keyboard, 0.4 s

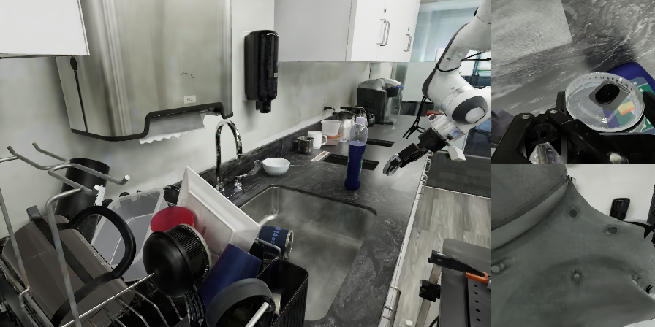R 548 351 965, -58 76 30, -71 -28 -65, 79. Camera 447, 0 33 94, 100 1 0

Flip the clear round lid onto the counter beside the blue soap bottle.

> d3 f4 w11 i5 q2 j1 x40
